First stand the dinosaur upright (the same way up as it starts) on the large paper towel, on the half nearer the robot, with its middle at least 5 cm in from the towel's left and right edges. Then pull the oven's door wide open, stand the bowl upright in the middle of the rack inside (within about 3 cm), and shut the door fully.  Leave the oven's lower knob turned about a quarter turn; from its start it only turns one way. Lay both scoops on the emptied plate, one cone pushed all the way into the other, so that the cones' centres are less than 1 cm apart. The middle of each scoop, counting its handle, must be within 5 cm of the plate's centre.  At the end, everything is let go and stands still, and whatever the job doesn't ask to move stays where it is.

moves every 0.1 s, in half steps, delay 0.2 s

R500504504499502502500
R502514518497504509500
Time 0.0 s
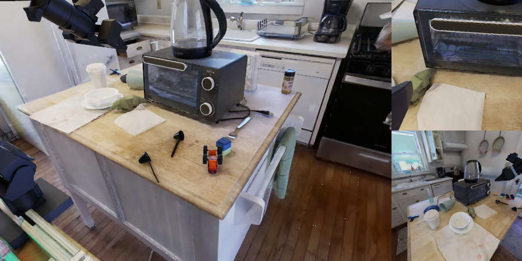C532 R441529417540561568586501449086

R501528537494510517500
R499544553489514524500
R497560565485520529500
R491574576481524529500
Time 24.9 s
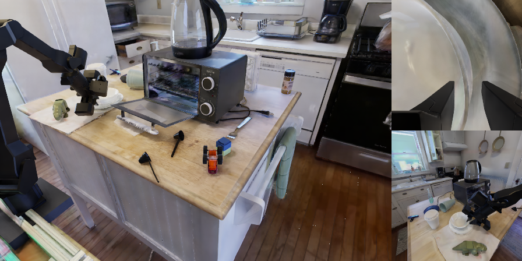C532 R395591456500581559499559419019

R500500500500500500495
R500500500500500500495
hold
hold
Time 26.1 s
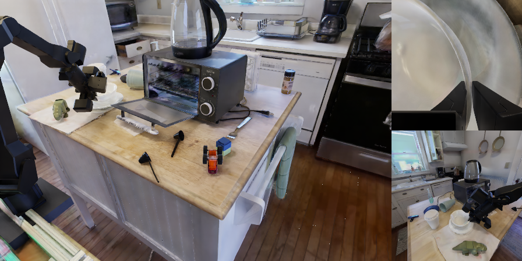C532 R395587456500581558499558419003

R499484485
R501484481
R499486480
R499486480
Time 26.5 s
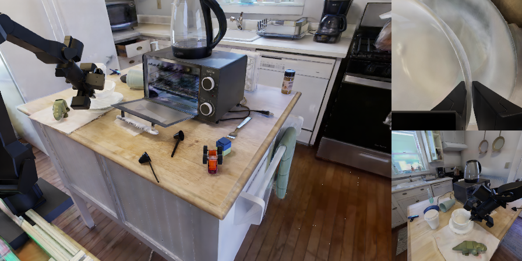C532 R395583453500581559499559419003

R499488480
R500490489
R500496496
hold
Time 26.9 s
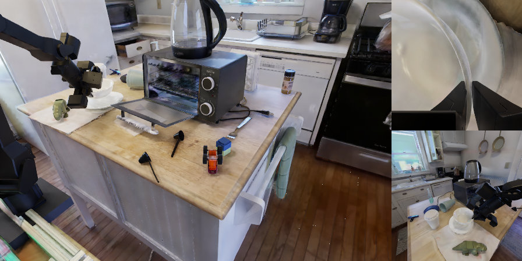C532 R395580449500581559499559419003

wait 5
R518494496500506500500
R566480484502518501500
R625466463502534501500
R667454436502548501500
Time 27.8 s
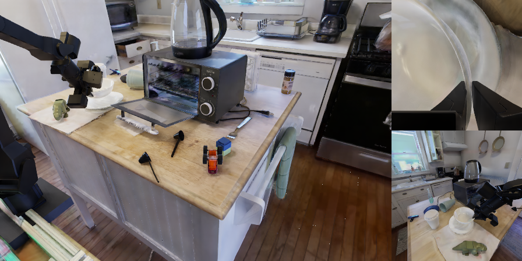C532 R397579448502581559497559419003

R681450409501554498500
R670450388501556498500
R644458383500552500500
R604466398502542501500
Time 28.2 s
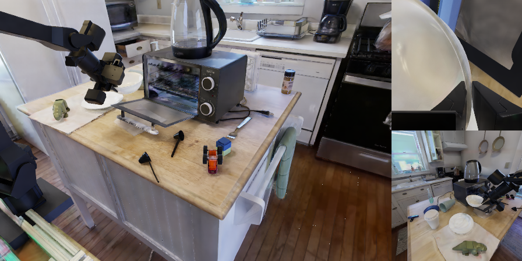C532 R430569435521580556471560426003

R560480435500526500500
R523492472500510500500
R504500495
hold
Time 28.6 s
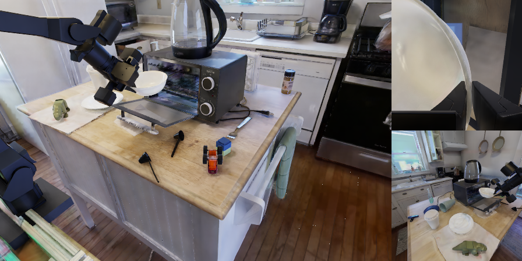C532 R448563418535579549454561436003

hold
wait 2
R505504508
R513506518
R516508521
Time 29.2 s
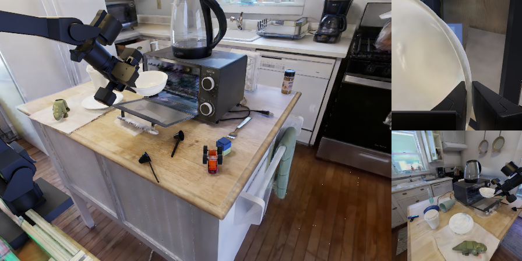C532 R449563418535579550453561436003

R516506521
R515506523
R515508523
R515508523
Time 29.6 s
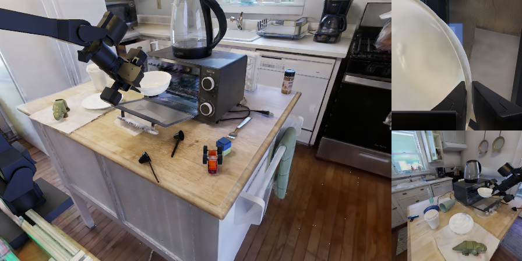C532 R451565422535580549453561436003

R515508523
R516508521
R515506523
R515506523
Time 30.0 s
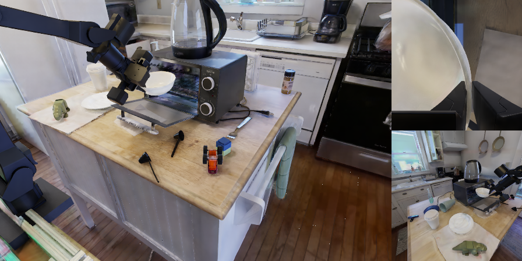C532 R455567427535580549453561436003

R516506521
R518502521
R517502523
R515502523
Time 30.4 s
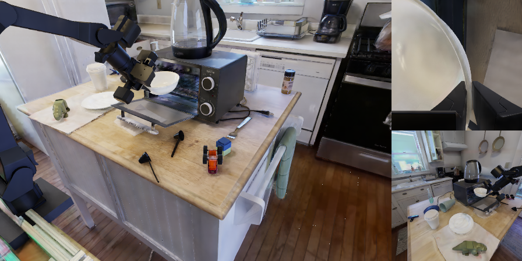C532 R457568430535580549453561436003

R518502521
R518502521
R517500523501500498500
R515500523
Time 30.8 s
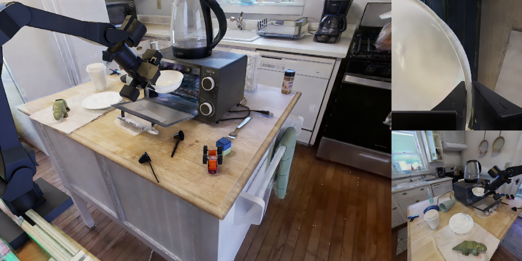C532 R461568435535580549453561436003

R515500523
R518502521503500499500
R518502521
R517502523503500497500
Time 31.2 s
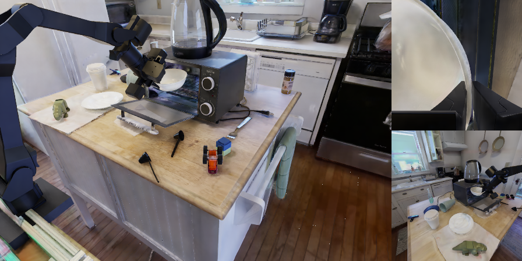C532 R464569440535579550454561436003

R517502523506502496500
R515504523507502494500
R515502523508500495500
R516502521508500495500
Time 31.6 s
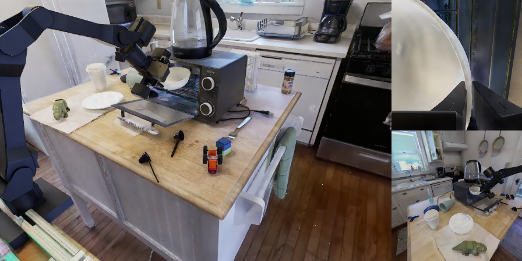C532 R467569444537577552455564438003

R516504521508500495500
R514506520509500493500
R514504520512500492500
R513506518512500492500
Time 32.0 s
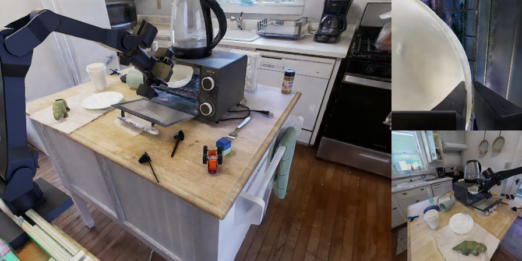C532 R470570449540572557458570442003

R513506516511500493500
R511506517509500493500
R509506516509500493500
R507508509506500496500
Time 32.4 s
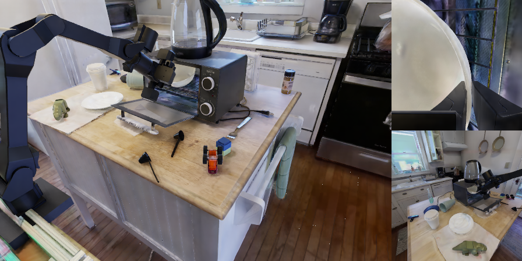C532 R473571452544565562462576448003

R506510507
R503504503
hold
hold
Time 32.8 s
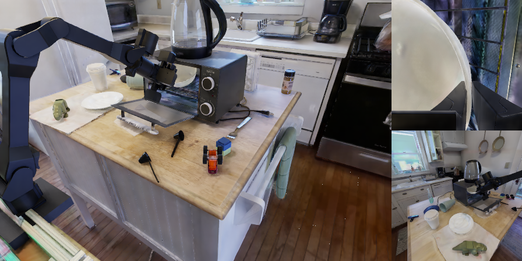C532 R474573454546562564464579450003

hold
R499498502500500500514
R499498502500500500506
R502494501500500500507
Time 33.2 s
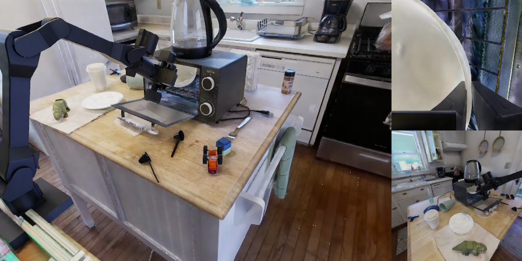C532 R475572454546562564464579450004

R503498499
R500494500500500500515
R498494499500500500509
R497494497497500501512
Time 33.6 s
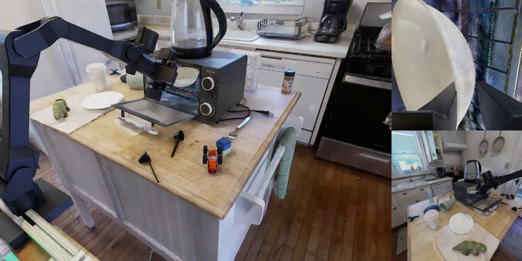C532 R475570455546561565464580451016

R495492496497500501505
R493490489
R488488485
R486490480
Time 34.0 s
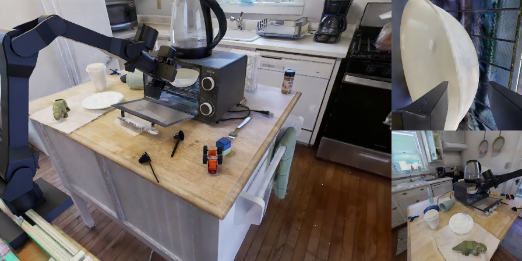C532 R474568454546561565464579451030

R486488480
R485490482
R487490482
R487488482496494494500
